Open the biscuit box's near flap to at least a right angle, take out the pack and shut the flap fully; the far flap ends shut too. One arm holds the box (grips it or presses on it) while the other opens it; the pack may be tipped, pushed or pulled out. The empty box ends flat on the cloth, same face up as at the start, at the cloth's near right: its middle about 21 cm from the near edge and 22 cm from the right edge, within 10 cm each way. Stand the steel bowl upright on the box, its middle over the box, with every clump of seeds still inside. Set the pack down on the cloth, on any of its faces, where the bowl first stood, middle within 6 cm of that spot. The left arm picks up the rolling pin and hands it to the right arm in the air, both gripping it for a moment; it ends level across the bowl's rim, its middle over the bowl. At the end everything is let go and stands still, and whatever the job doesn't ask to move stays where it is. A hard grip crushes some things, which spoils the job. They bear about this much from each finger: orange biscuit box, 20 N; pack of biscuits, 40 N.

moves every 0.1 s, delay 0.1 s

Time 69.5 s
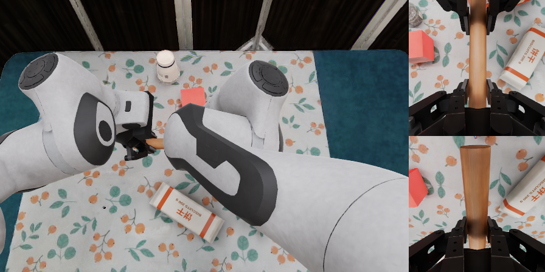C569 R494671307463593501500501400025e550547215 L469669307533594501500501400025e437545210

L504497498500501499540
L501498498499500499537
R519499493 L492487498499499500528
R538500485 L485475499499499500520
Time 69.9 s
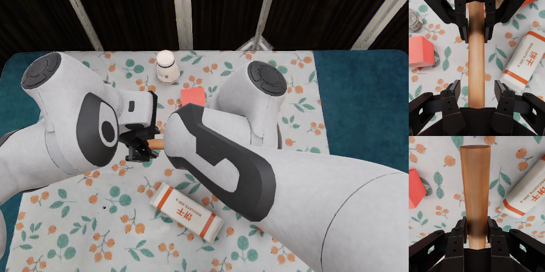C569 R493672307463593500499500400025e550548216 L471667307534594501499501400055e436544208

R554503477 L476465498499499500511
R564503470 L468460498
R567501465 L456464494
R566499463 L447470490499498503500
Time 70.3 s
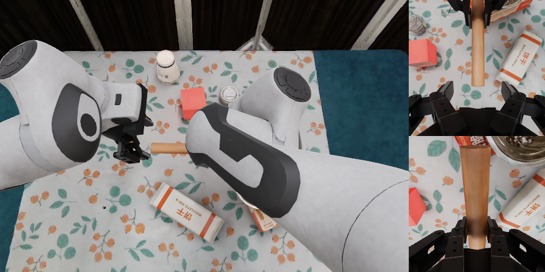C569 R506675304463593499498498400025e552547214 L467658306536593500498501400070e434543202

R564498462 L442476486499498503500
R562498462503499501490 L440480484499499503500
R558497464503499501490 L440482482
R554497465503499501490 L441483481
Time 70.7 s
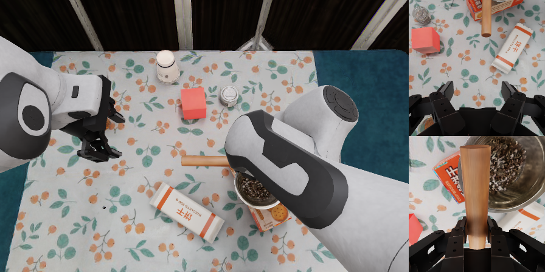C569 R525677297464593499498498400025e554545207 L453649304536593501501500400070e430542194

R544497469503499501490 L456490485
R536496473503499502490 L472496489
R525495478503499502490 L485502493500502503500
R517494481502499502490 L491506495499502503500
